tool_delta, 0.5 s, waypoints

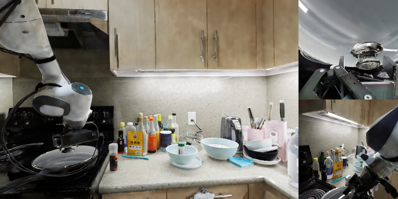R -386 220 684, -42 76 49, -74 1 -67, 67. Camera 387, 0 1 100, 100 2 0

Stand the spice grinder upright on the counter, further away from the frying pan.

R500501471499500502499
